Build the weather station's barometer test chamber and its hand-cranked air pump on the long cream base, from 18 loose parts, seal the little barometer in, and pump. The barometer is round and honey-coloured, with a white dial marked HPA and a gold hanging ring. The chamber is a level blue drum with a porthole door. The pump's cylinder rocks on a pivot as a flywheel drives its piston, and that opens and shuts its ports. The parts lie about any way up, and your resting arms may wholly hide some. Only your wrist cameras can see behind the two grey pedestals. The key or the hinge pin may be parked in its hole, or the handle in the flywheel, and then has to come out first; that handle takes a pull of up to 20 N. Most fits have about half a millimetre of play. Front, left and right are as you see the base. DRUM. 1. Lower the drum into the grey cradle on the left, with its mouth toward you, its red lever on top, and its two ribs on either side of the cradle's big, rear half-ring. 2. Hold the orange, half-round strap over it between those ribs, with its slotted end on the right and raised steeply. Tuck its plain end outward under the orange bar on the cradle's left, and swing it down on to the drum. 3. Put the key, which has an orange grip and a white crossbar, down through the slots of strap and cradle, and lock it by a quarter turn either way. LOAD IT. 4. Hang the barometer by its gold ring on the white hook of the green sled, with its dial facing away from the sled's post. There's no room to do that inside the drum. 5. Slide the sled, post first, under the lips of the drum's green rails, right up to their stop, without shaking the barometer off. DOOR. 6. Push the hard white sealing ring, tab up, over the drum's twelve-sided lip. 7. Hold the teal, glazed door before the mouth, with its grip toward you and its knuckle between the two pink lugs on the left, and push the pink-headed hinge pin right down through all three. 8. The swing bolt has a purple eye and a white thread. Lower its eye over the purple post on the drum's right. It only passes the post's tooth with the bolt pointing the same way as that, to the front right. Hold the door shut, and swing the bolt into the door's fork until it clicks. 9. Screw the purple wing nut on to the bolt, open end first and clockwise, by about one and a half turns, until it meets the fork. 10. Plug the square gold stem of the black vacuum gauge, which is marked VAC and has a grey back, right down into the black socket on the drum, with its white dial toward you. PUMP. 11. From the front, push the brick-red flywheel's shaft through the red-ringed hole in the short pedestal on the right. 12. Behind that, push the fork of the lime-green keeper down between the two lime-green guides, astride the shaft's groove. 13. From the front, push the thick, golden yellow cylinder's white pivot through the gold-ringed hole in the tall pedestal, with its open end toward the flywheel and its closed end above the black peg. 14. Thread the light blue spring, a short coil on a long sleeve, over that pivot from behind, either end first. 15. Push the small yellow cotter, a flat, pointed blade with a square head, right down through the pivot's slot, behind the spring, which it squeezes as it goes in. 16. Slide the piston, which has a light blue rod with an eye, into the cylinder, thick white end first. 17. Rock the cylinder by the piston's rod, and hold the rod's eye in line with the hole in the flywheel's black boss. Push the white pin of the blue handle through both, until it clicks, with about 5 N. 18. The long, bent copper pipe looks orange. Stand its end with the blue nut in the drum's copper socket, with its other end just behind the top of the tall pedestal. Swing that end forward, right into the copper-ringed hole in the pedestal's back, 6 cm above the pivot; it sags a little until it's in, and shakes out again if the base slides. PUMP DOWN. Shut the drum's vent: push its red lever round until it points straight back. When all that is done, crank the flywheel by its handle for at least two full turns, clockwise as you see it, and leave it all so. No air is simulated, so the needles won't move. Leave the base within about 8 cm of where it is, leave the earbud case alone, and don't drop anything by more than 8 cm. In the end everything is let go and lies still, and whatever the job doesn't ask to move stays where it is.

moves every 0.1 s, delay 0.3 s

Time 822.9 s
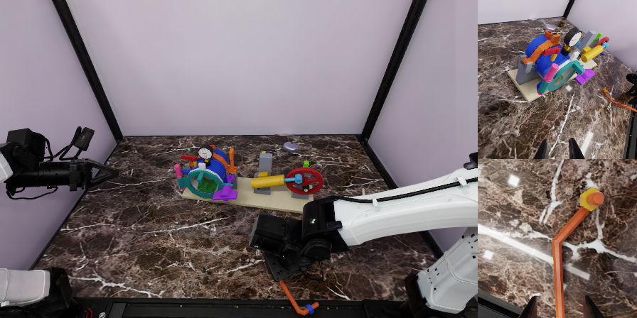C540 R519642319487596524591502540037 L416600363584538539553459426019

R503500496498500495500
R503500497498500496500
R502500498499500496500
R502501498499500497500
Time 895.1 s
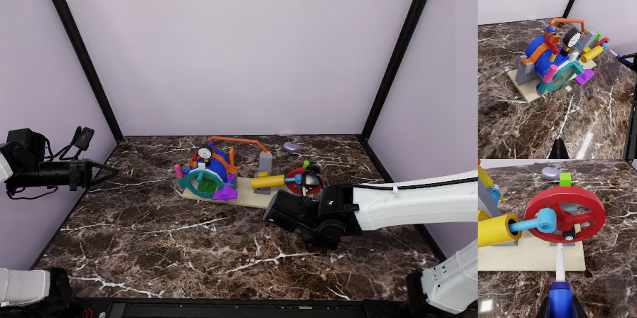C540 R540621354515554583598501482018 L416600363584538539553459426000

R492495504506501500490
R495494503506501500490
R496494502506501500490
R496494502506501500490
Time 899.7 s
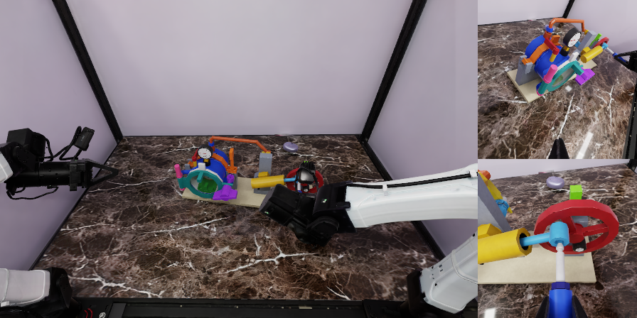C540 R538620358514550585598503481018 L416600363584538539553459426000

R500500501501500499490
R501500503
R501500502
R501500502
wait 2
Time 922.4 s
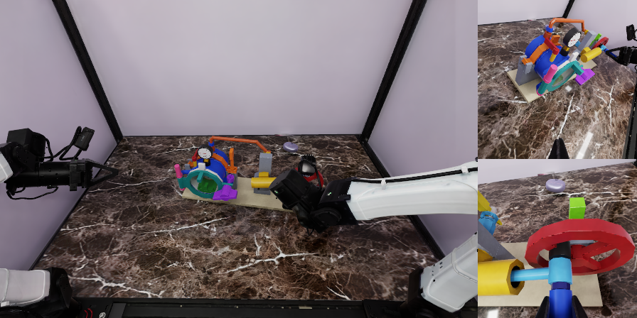C540 R540623368513550585598506482018 L416600363584538539553459426000

R509496499
R506498499
R504500500
R502501500
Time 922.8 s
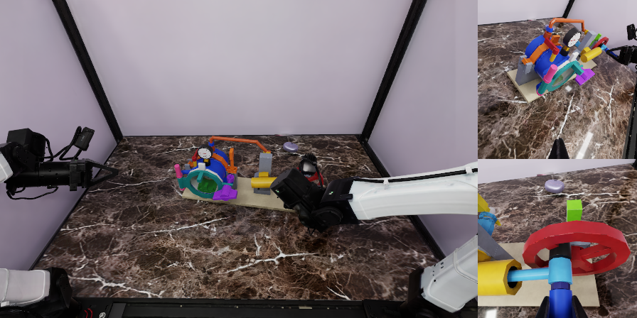C540 R542622368513551585598504482018 L416600363584538539553459426000

hold
hold
hold
hold
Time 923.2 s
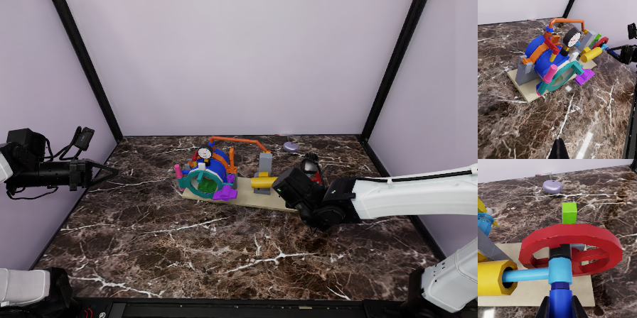C540 R542622368514551585598503482018 L416600363584538539553459426000

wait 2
R504501499
R507500498
R510500498
R510501498
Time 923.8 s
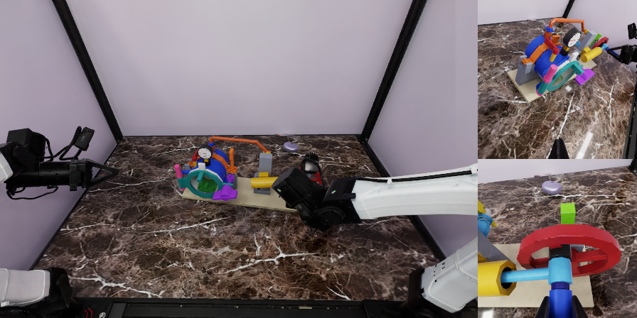C540 R543622368514550585598503482018 L416600363584538539553459426000

R508502498
R506503498
R503503499
R501502499499498503490
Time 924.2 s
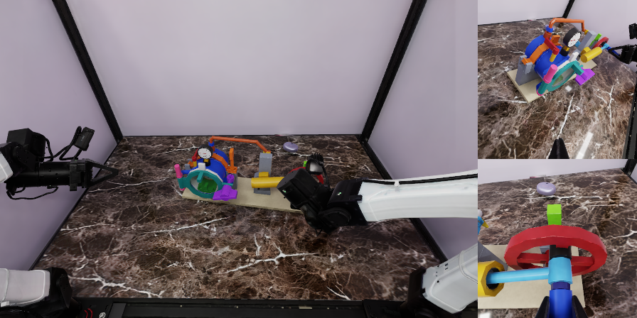C540 R547622367516550585598501480018 L416600363584538539553459426000

R499501499500498504490
R499500499500498504490
R499501498500498504490
R500502499500498504490
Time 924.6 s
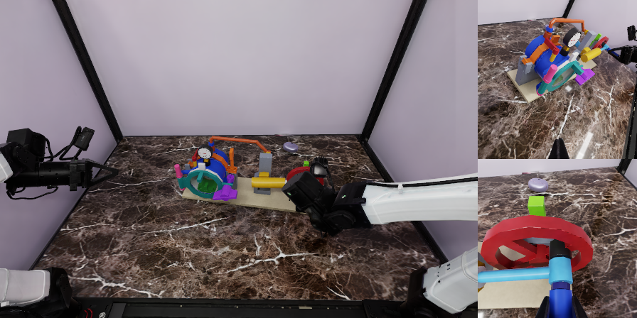C540 R550624366518550585598499480018 L416600363584538539553459426000

R501504499499498504490
R501506498499498503490
R501507498
R501507498
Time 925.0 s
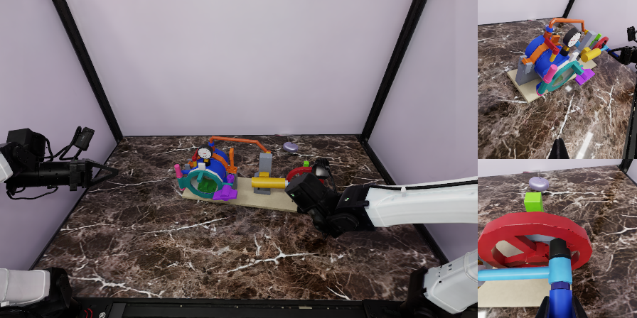C540 R551625366516551585598501481018 L416600363584538539553459426000

R500509499
R500510499
R498511498
R497513498498498501490
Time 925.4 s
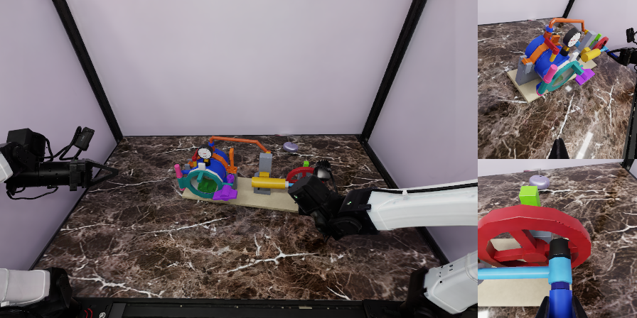C540 R551627366515550585598502482018 L416600363584538539553459426000

R496514498
R494515499
R493515499
R491515499
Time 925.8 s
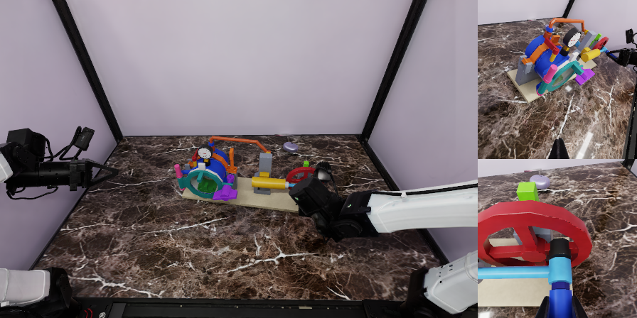C540 R551628366514549586598504482018 L416600363584538539553459426000

R490513500499499502490
R489512500
R488510500499499503490
R487509500500499503490
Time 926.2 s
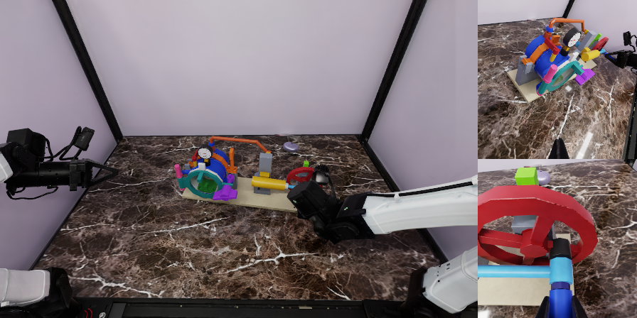C540 R550631366514550585598502482018 L416600363584538539553459426000

R489507500500499503490
R490505500
R492504499499499503490
R492504499499499503490
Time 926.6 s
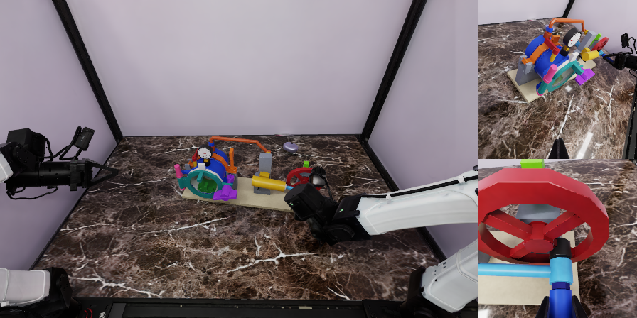C540 R549633367514550585598502483018 L416600363584538539553459426000

R492503499499500503490
R492503499499500503490
R493503499
R494503499
